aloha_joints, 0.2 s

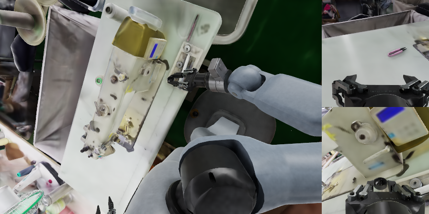R joints -127 62 44 119 56 2 -23, 251 -245 37, 84 39 -37, 13 -82 -56, 31. L joints 97 -71 -89 -115 -8 29 71, 295 452 111, 75 -29 -60, -36 -93 0, 103. Camera 55 -367 743, 24 32 -91, -85 -39 -36
[1.696, -1.232, -1.551, -2.003, -0.136, 0.510, 1.241, 1.00, -2.213, 1.085, 0.764, 2.085, 0.975, 0.034, -0.399, 0.30]

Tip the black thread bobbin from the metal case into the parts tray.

[1.696, -1.232, -1.551, -2.003, -0.136, 0.510, 1.241, 1.00, -2.238, 1.071, 0.778, 2.113, 0.843, 0.098, -0.380, 0.19]
